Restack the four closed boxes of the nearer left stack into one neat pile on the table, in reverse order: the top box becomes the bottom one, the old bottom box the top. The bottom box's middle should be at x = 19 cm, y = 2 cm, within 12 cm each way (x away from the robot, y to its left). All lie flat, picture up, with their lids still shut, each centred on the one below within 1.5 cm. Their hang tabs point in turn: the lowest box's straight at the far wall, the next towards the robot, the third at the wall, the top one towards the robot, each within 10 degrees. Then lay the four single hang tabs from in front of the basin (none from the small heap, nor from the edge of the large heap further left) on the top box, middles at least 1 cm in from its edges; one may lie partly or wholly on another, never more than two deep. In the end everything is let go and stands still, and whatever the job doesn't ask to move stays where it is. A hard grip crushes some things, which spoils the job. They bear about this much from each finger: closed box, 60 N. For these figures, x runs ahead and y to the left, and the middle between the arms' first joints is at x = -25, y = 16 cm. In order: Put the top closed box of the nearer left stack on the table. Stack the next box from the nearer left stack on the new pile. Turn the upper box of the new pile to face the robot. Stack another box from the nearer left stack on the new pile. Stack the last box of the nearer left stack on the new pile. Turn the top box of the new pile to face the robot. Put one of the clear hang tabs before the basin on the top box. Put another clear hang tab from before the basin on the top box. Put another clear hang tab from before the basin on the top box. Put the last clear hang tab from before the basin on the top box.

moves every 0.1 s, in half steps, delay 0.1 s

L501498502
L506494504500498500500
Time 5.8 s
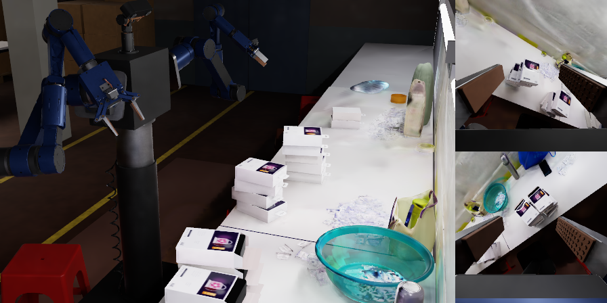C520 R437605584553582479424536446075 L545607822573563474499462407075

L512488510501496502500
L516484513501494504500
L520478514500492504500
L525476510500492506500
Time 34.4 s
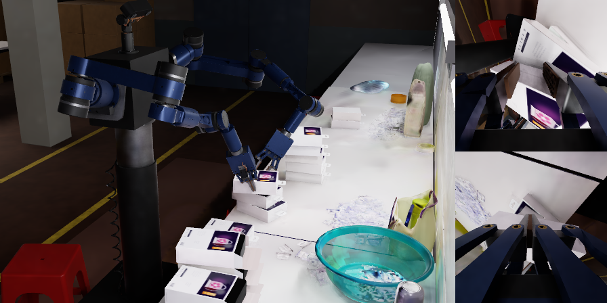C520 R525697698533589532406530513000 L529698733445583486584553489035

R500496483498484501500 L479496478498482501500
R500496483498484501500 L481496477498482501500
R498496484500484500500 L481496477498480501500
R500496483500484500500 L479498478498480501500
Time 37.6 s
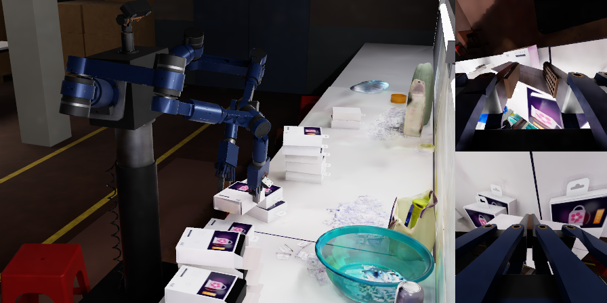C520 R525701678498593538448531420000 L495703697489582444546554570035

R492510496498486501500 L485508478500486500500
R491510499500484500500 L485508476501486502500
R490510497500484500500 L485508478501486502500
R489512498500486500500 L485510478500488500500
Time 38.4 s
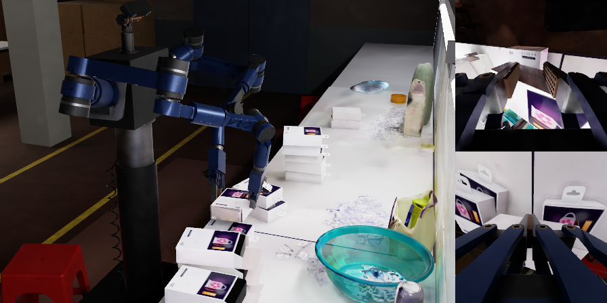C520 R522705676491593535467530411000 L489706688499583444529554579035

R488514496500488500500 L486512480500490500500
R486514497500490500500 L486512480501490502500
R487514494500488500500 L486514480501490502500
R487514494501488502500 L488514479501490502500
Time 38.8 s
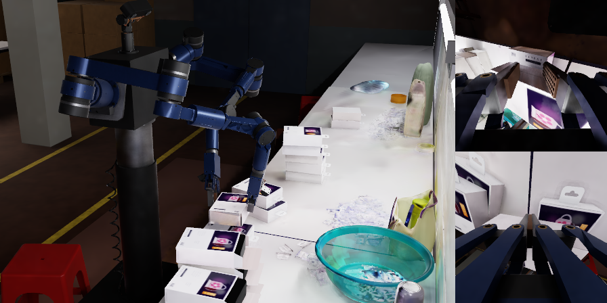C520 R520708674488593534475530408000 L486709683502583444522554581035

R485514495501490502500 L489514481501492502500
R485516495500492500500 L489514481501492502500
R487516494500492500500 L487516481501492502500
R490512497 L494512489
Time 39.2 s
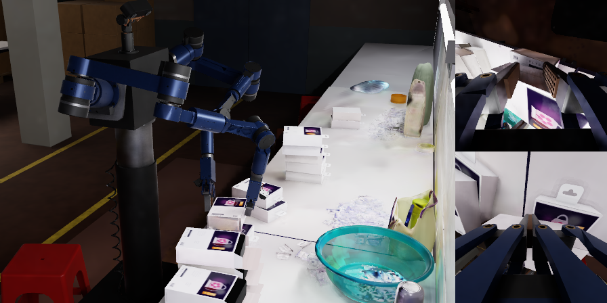C520 R517711673486593533482530406000 L483712679504583445517554583035

R496510500 L499510496
R498508501 L502508499
R499506503 L502506499
R504504500 L496504501
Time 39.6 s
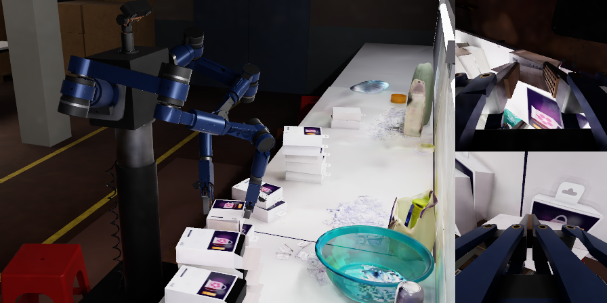C520 R517713673485593533482530406000 L483714679504583445516554583035

R511504500 L490504502
R513504500 L488502502
R513502500 L486500503
R513492500 L486492503
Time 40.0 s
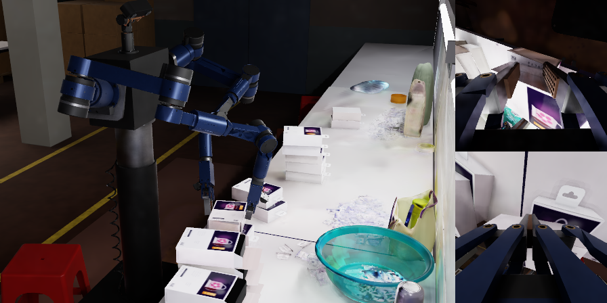C520 R519714673484593533482530406000 L484714679506583445515553583035

R513484500 L485486501
R510480498 L490480502
R506480500 L494478500
R504478500 L497478499
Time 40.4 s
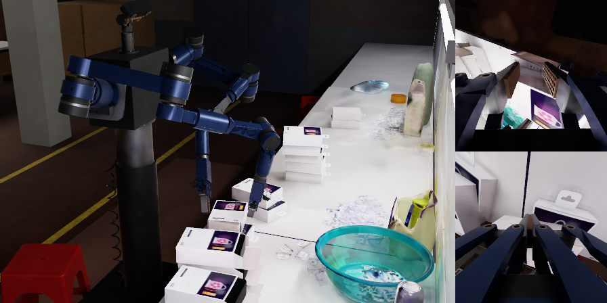C520 R520710673484593533482530406000 L480711680506583445516554583035

R504478500 L498478501
R504478499 L498476501
R502476499 L500476500
R502486499 L500486500
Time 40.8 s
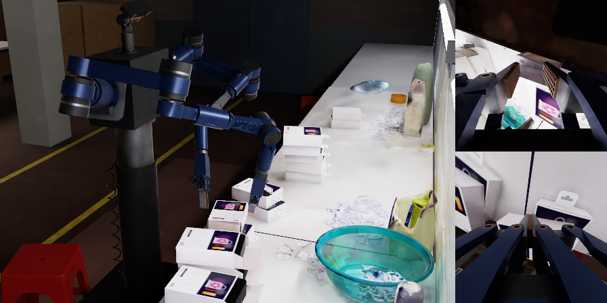C520 R521706673484593533482530406000 L480706680505583445516554583035

L500496500
hold
hold
R497498499500504500500 L503490501498508501515
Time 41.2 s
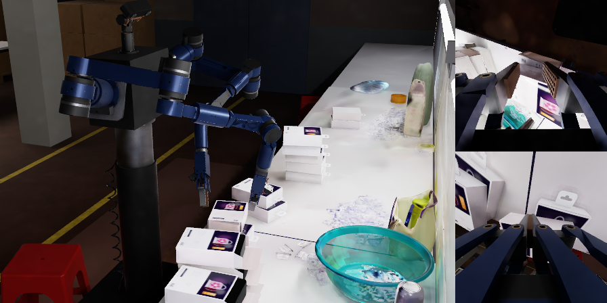C520 R521705673484593533483530406000 L480706680506583445516554583035

R494496496500508500500 L506480504497518499515
R490496489501514502500 L514478510497522499511
R486496486501518502500 L518480513497522499500
R485498482501524502500 L523486515497522499500
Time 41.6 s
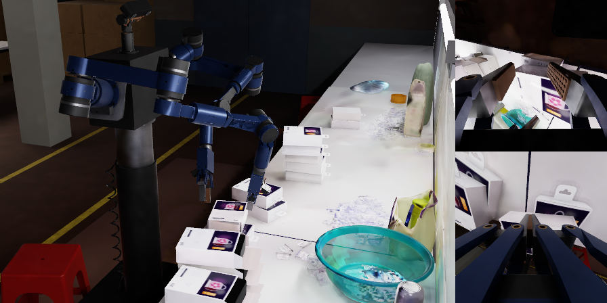C520 R518704671486593535473530409000 L481702682497582443529555578048

R482498481501528502500 L521490516497524499500
R482498479500528504500 L523492517496524500500
R482498479500530504500 L524494519496526500500
R482498481501534502500 L527498520497526499500
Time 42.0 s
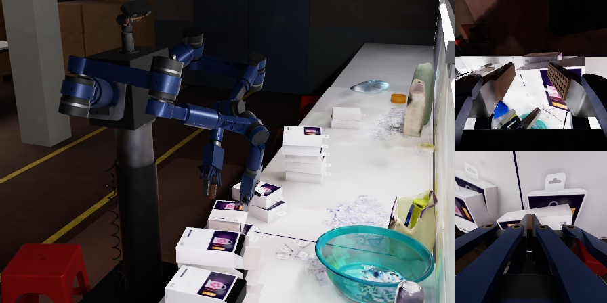C520 R515703668492592538452529417000 L484699685485580442546557568048

R480500480501534502500 L526498518498524501500
R479500478501534504500 L523498517498526501500
R481500477501534504500 L523500517496526500500
R482500479501536502500 L523500517496526500500
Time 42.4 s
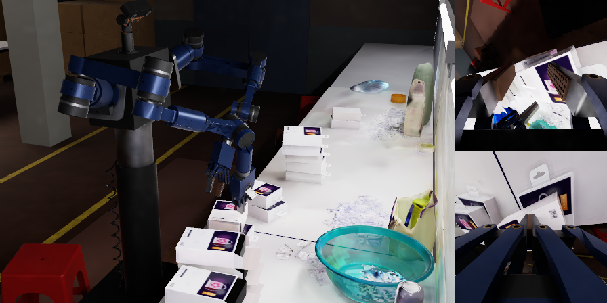C520 R511703664500592539431529433000 L488698688474579445561558554048

R480498480501536502500 L522502520498528501500
R479500478501536504500 L521502518498528501500
R482500479501536504500 L523502517497526499500
R480500480499534503500 L521504518496528500500
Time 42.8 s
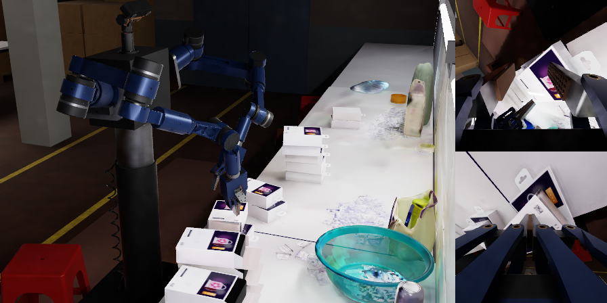C520 R507703660509592539414527456000 L492699693463578450572558538049

R480500480499534503500 L521504516496528500500
R480502480501534504500 L521504516497526499500
R480502480501534504500 L519504516497528499500
R480502480501532502500 L521506516497528499500
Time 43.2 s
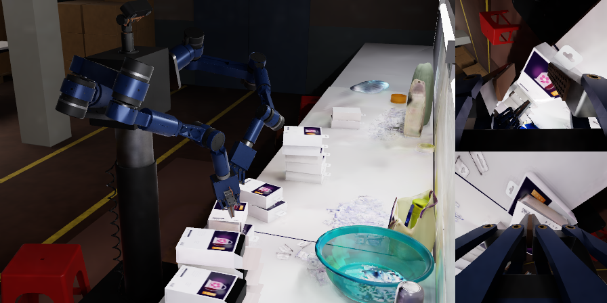C520 R503703656517592536405525481000 L497700697453577457579558520049

R480502482501530502500 L520508514496526500500
R480502482501530502500 L518508513496526500500
R480502482501528502500 L516510515497526499500
R481504484499524503500 L516514513497524499500
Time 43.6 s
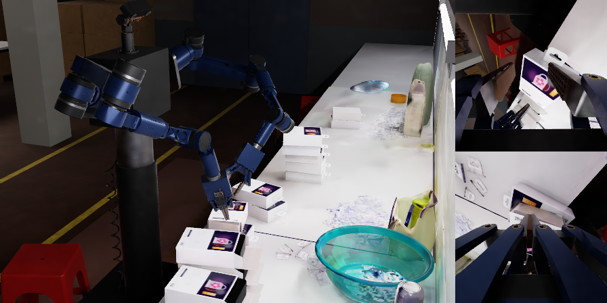C520 R499704652523592532403523503000 L501702701446577466581558502049

R482504485499522503500 L515516512497522499500
R487504488501516502500 L512520508497522499500
R490506489501512502500 L508522505497522499500
R494514496501508502500 L503524501498512501500
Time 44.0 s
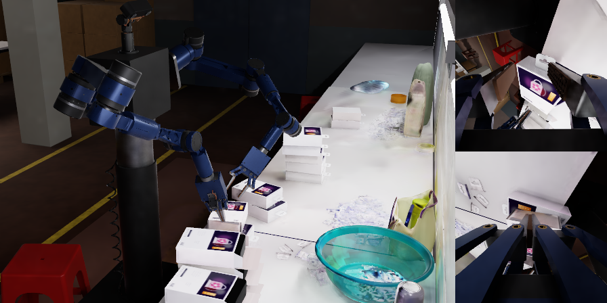C520 R496704650526592529404522516000 L505706703442577474581557486049

R498522501 L497526499
R501526502 L497526499
R499526503 L499524498
R499516503 L499514498
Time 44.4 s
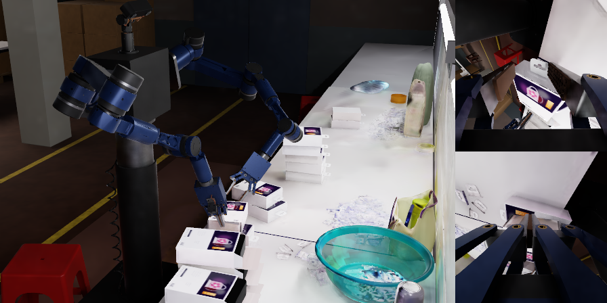C520 R496709650526592528404522517000 L504711703441576474580558485049

R499514503 L499514496
R501518504 L499518496
R500516504 L497514497
R500512506 L497512492
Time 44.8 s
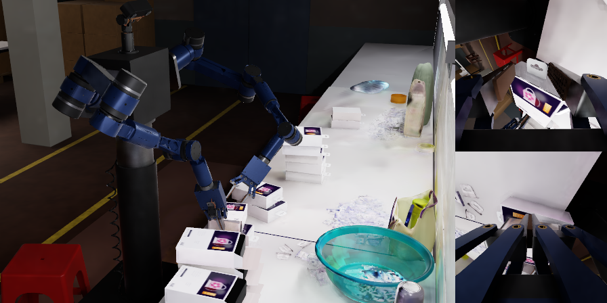C520 R496712650526592528404521517000 L504713702441576474580558485049

R502510510 L497512491
R502510510 L496510489
R500508506 L497506492
R500504506 L497502492
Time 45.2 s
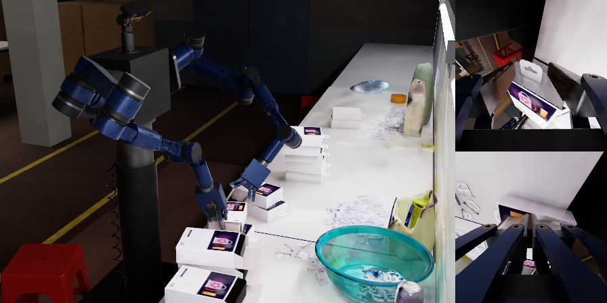C520 R496714652526592528404521517000 L504716700441576474580558485049

R502500510 L497502492
R502500512 L498500490
R502498510 L498498490
R500498506 L498500494
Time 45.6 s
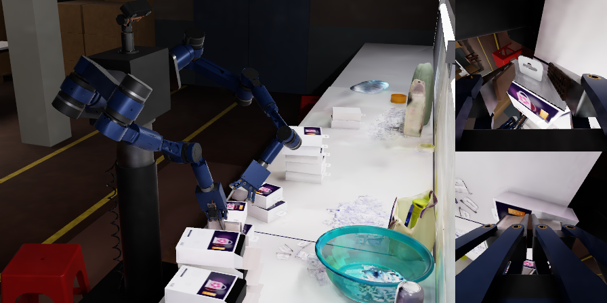C520 R496715653525593528404521518000 L504716699441576474580558486049

R502498506 L498498494
R501498508 L499498492
R501498508 L499498492
R500498506 L498498494
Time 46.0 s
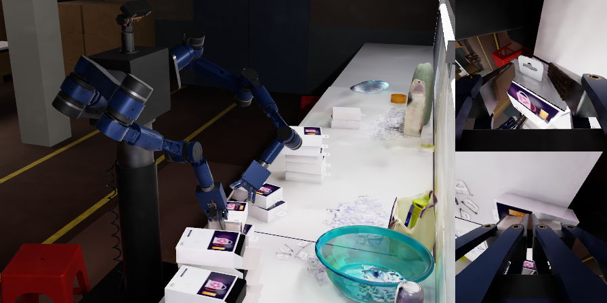C520 R497715653525593527404521518000 L504716699441576475580558486049

R500496504 L499494496
R500492506 L500492496
R500486506 L500486496
R501482504 L499482496
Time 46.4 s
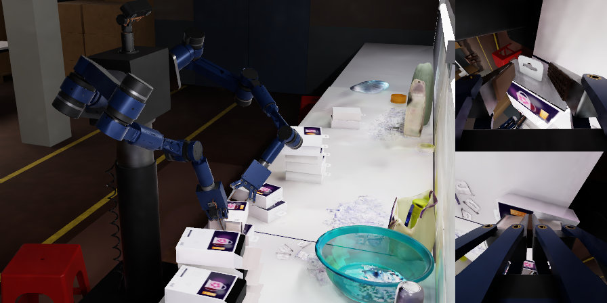C520 R497713653526593526404521518000 L505715698441577475581557486049

R501488504 L499488496
R500494504 L499494496
R500498504 L497498497
R500498504
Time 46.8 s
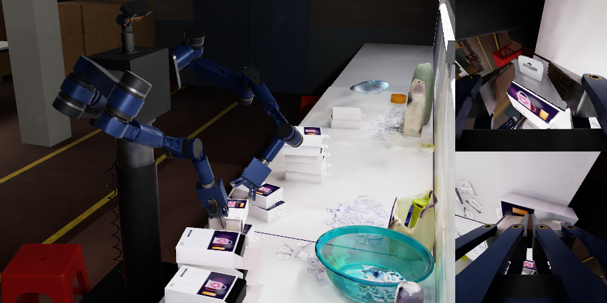C520 R497712653526593526404521518000 L505713698441577475581557486049

R500498506
R500500506
R500500504
R500498504
R500498504
R500498504
R500500504
R500500504
R500498504
R508498497497488499500 L490498491500488500500
R515498488494476500500 L479498484500476500500
R515496490496478501500 L480496486500476500500
R519496493498478501500 L480496486500476500500
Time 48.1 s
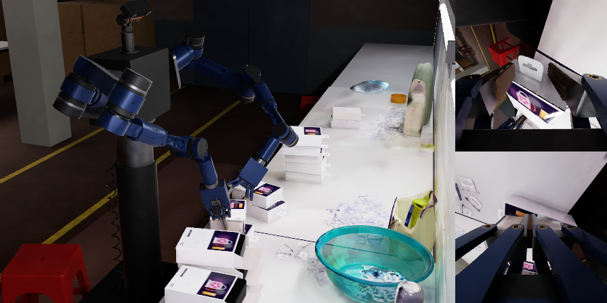C520 R499711650522594526402521504000 L501713696445577468582557496049

R521496492497474499500 L477496485503474501500
R518496496497480499500 L483498489503478501500
R516498498498478501500 L484498487502478499500
R520498501500472500500 L479498484502474499500
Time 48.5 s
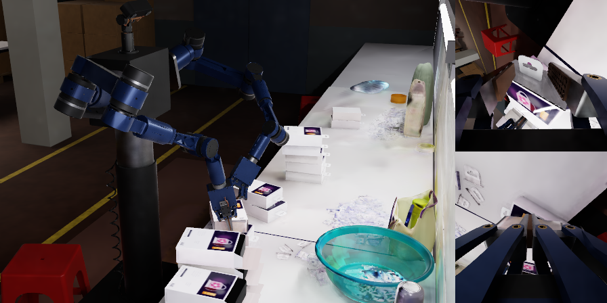C520 R503711648517595527403521485000 L496713693451578460581558513049

R518496502500480500500 L485498488500480500500
R516498503500480500500 L483498489500480500500
R518498504500472500500 L481498484500474500500
R515498505501480502500 L482498487500482500500
